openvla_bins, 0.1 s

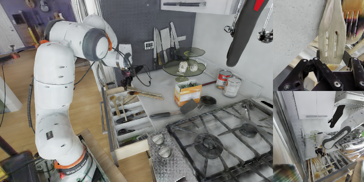R -70 -30 1067, 1 81 59, -49 52 -70, 55. Camera 590, -10 -82 -57

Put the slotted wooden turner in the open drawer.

128 128 128 128 128 127 41
